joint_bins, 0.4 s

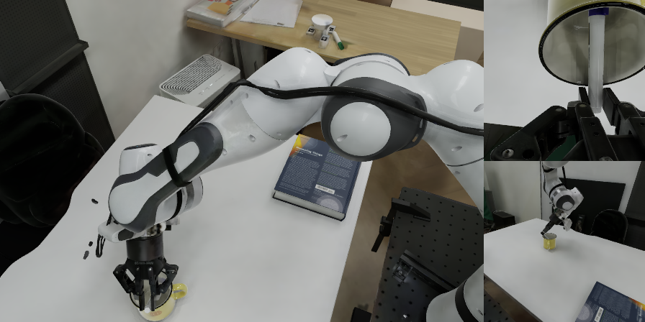R joints -14 56 25 -91 20 128 -125, 611 193 108, -24 56 -79, -92 -39 0, 22. Camera 297 411 962, 26 -60 -76, -92 -40 0

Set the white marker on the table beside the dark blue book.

127 119 129 121 130 126 130 1
